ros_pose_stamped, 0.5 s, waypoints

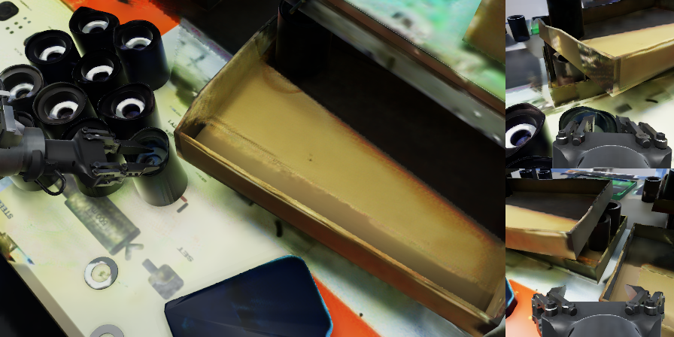R 405 -447 184, 73 31 -61, 37 -93 -3, 89. L 414 167 132, 72 -42 -55, -51 -86 0, 34. Camera 199 -221 816, 39 31 -87, 63 -78 0
right_pose: {position: {x: 0.4049, y: -0.4472, z: 0.1845}, orientation: {x: -0.882, y: -0.164, z: -0.431, w: 0.099}}
right_gripper: {position: 0.0894}
left_pose: {position: {x: 0.4145, y: 0.1670, z: 0.1324}, orientation: {x: 0.848, y: -0.231, z: 0.461, w: 0.123}}
left_gripper: {position: 0.0341}

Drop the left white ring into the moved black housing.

left_pose: {position: {x: 0.3266, y: 0.1595, z: 0.1191}, orientation: {x: 0.839, y: -0.390, z: 0.344, w: 0.159}}
left_gripper: {position: 0.0589}
